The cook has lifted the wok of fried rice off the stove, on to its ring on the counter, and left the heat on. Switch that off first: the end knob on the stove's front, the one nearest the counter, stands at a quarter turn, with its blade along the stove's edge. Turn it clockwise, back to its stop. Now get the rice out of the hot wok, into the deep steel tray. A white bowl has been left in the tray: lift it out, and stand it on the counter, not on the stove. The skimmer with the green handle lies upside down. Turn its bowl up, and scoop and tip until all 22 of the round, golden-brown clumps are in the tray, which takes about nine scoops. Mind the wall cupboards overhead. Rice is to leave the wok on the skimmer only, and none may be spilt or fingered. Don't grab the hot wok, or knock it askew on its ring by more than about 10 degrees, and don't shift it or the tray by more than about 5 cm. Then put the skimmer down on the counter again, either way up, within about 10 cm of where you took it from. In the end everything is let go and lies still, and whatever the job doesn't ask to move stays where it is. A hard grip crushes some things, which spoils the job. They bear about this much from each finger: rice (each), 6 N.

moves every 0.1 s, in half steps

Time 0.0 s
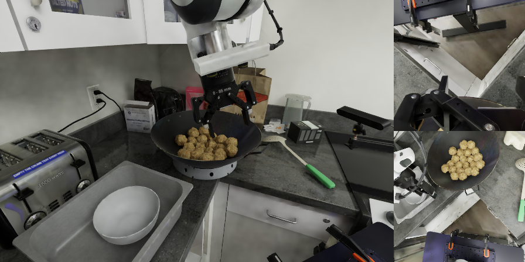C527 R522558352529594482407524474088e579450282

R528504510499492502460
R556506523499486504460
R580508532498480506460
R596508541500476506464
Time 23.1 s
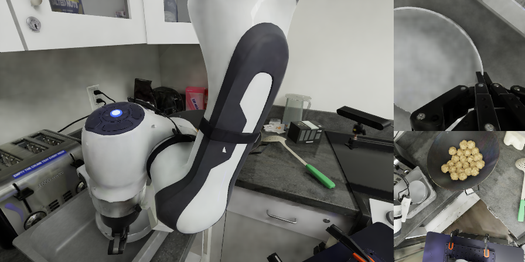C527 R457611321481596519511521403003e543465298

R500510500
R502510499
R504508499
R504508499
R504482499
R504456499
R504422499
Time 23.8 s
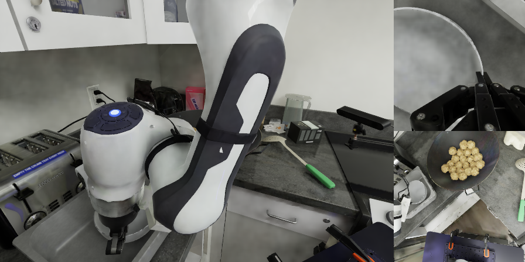C527 R456611321480596518511521403003e542465299

R508392500
R517364505
R526352504506498495497
R537348501504498493497
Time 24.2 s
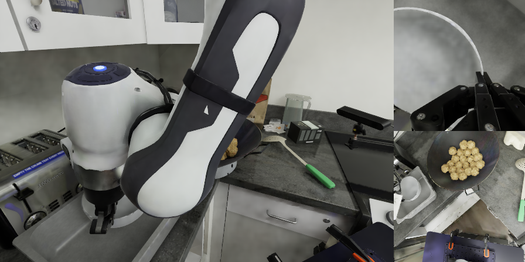C527 R452595322478596517510520402003e551459296

R545352497504498493497
R548392493502498492497
R548434493502496492497
R548470493500496492497
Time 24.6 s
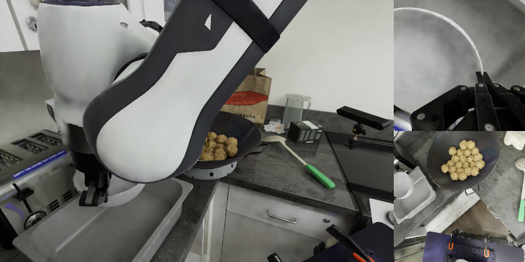C527 R452580322478596519510521403003e561454290

R543490494500498492497
R539496495500498494497
R535492496500498494497
R528488496
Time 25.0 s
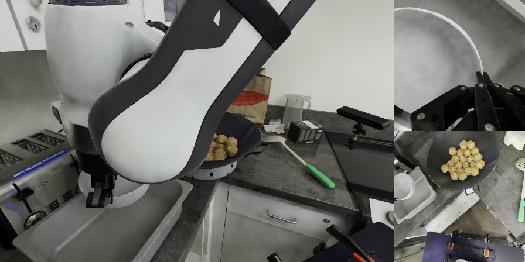C527 R455581321480596518511521403003e563453289

R521486498
R513488498
R506494500
hold
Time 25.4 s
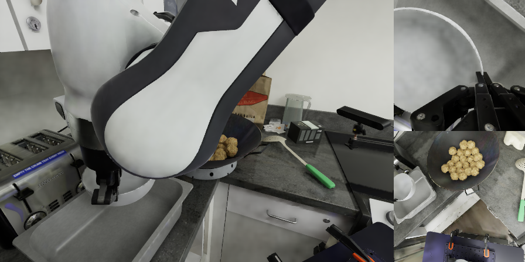C527 R458579321480596519512521403003e565452287

R496504501
R494506500
R494504500
R494504500
R494504500
R494504500
R494504500
R494504500
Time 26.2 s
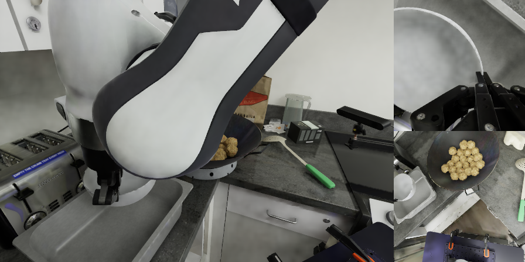C527 R458579321481596519512521403003e565452287

R494502500
R491500502
R491498502
R493498502
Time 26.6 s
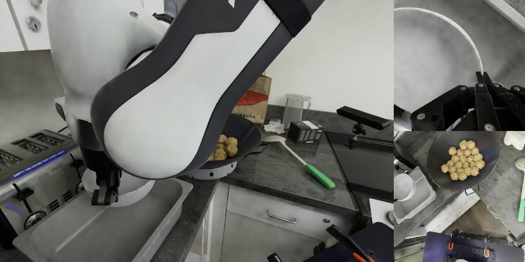C527 R458579321481596518512521403003e565453287

hold
hold
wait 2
R500496529500492500497
R499490558499486502497
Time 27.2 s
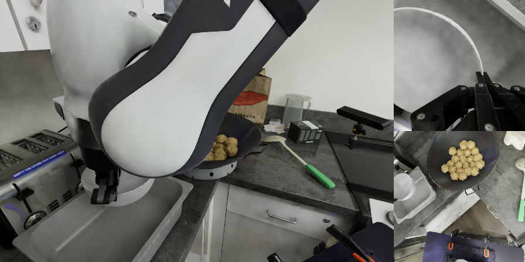C527 R457579322480596518513521403003e565453288

R498486583499480502497
R496484599499476502497
R493484602499474504497
R492486598499472504497
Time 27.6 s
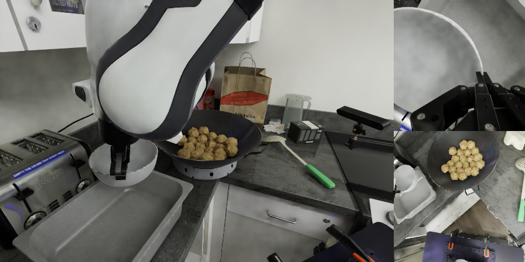C527 R458576336478596515523520405003e565453291

R489488595499472504497
R487490594501472504497
R485490592501474502497
R481498592501474502497
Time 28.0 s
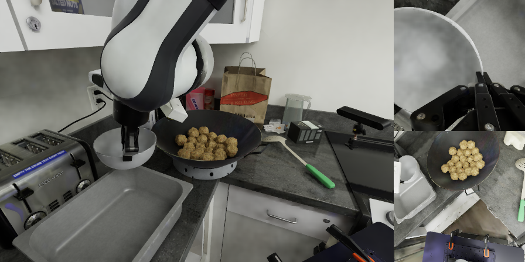C527 R456574350474596513535521409003e563455296

R475504593500476500497
R474510588500476500497
R468516588500476500497
R463520589500476500497
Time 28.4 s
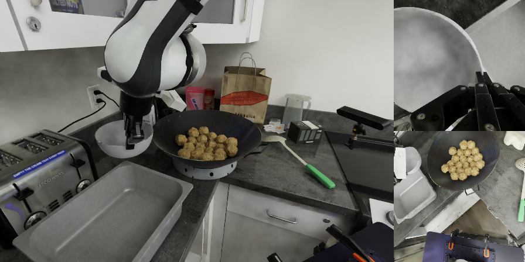C527 R453575364472595511545523414003e559458303

R462522587500478500497
R459530584498478499497
R457536583498478499497
R459540575498480499497
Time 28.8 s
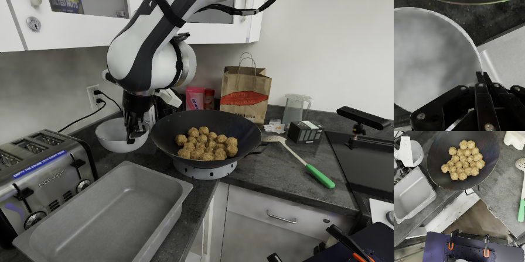C527 R449578377470595509553525419003e554464312

R459552567500482500497
R459564561500484500497
R461570553500484500497
R461576555500484500497
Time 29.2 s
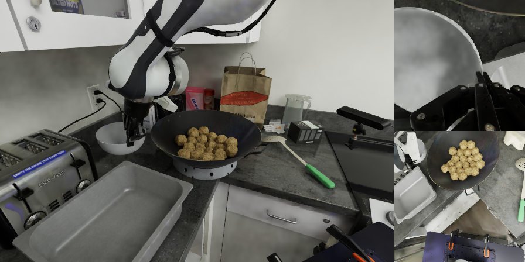C527 R445587385469595507558524423003e549472321

R462580558502484501497
R462576558502484499497
R462580558503484497497
R459580555501484496497
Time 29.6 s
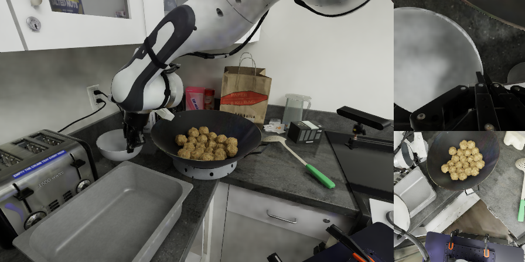C527 R441598393469595505563525427003e544482328

R466566544502488494497
R470558539500490494497
R473552534500490492497
R477544529500490492497
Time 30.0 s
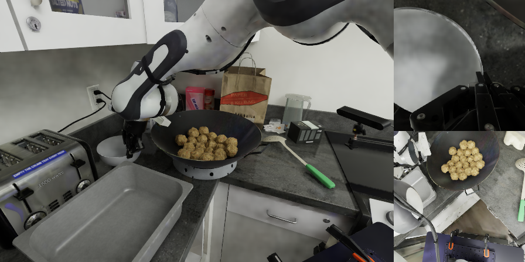C527 R437607398470595503566523429003e541492334

R479542523500492492497
R483536514502494492497
R487532509502494494497
R492522506504494495529
